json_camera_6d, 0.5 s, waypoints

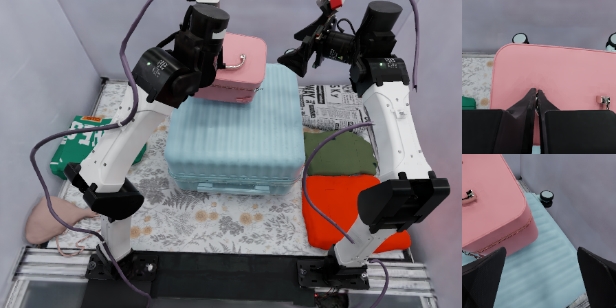R 146 -265 643, -84 -41 36, 52 -79 31, 86. L -54 -243 605, 0 -68 73, 100 1 0, 4. Camera 847, 1 -51 -86
{"right": {"position": [0.146, -0.265, 0.643], "rotation": [-0.161, -0.448, -0.879, 0.524, -0.794, 0.308], "gripper": 0.086}, "left": {"position": [-0.054, -0.243, 0.605], "rotation": [0.008, -0.729, -0.684, 1.000, 0.007, 0.004], "gripper": 0.004}}

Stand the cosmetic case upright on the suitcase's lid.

{"right": {"position": [0.146, -0.265, 0.643], "rotation": [-0.161, -0.446, -0.880, 0.524, -0.794, 0.307], "gripper": 0.087}, "left": {"position": [-0.034, -0.246, 0.619], "rotation": [0.010, -0.698, -0.716, 0.996, -0.057, 0.069], "gripper": 0.000}}
